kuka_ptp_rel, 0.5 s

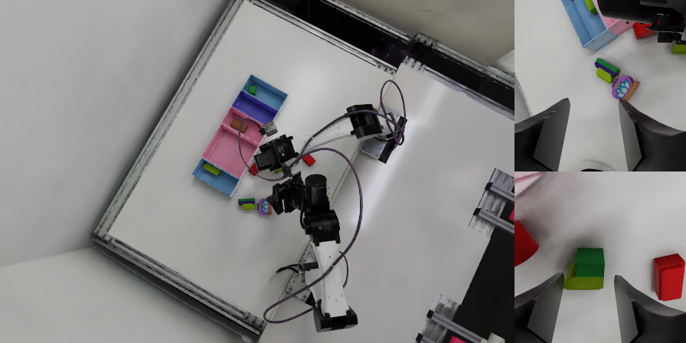R joints 46 125 99 -63 16 80, 297 -9 59, 21 -17 -96, -56 -83 2, 54. L joints -54 73 75 -54 -35 -3, 250 126 270, 75 -7 -65, -43 -80 -41, 53. Camera 276 203 1336, 6 -10 -99, -88 -48 0

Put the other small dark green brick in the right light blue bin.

R: GRIP(53.5)
L: PTP_REL {A1 -10.28, A2 -4.62, A3 -10.37, A4 8.82, A5 -6.16, A6 15.18}
L: GRIP(51.9)
